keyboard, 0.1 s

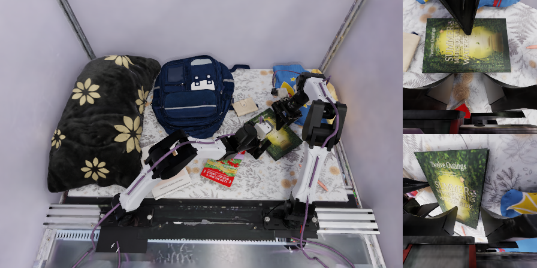R 344 910 579, -39 92 -2, 79 34 51, 62. L 233 927 500, 74 48 47, 54 0 -84, 76. Camera 946, -1 86 51, 100 2 0

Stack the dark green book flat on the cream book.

R> a1 r11 s1 x12 L> a1 x6
